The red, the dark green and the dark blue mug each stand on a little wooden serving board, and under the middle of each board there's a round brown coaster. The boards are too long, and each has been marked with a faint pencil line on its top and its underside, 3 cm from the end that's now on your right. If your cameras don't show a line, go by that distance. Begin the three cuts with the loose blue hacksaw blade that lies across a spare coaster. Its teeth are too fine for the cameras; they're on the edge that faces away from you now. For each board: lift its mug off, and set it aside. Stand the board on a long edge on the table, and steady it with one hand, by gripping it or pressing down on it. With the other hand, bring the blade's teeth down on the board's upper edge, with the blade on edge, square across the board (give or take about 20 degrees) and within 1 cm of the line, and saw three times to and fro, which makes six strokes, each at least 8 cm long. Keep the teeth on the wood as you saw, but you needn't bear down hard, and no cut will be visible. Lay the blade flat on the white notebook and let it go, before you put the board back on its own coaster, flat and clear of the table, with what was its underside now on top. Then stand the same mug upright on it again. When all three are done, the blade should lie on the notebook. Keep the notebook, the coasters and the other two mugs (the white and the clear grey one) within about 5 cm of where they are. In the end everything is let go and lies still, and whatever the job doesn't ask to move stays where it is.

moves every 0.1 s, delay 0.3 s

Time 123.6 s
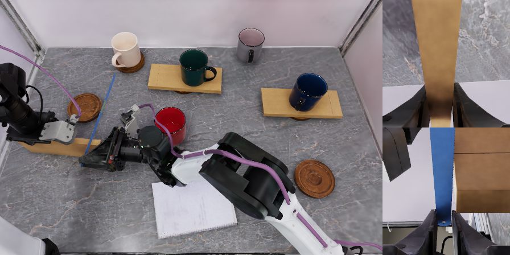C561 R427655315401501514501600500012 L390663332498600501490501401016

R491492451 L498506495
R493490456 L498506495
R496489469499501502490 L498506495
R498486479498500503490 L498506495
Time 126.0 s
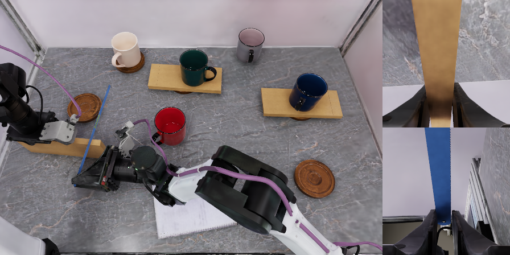C561 R424656301401503514503600502012 L390663332498600501490501401016

R502483498497500503490 L498506495
R505483511496500503490 L498506495
R507484527496500503490 L498506495
R509484541496499503490 L498506495
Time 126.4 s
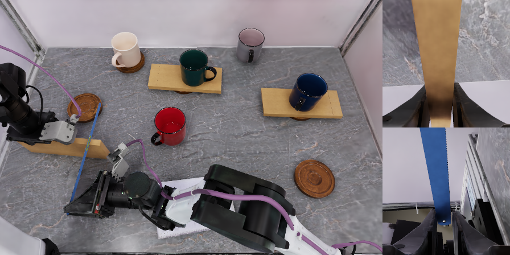C561 R423659287401505511505600502012 L390663332498600501490501401016

R510484554496500503490 L498506495
R509484567496502503490 L498506495
R509486571496503503490 L498506495
R508489567497503503490 L498506495
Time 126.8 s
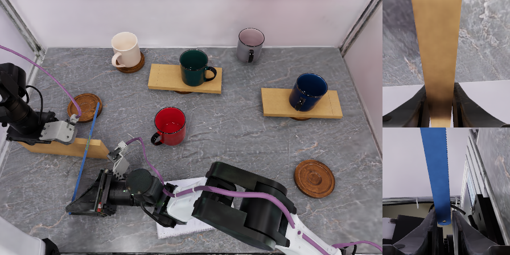C561 R424658289400505507505600502012 L390663332498600501490501401016

R505490552498503503490 L498506495
R503490541498503503490 L498506495
R499490523499504503490 L498506495
R496490512499504504490 L498506495
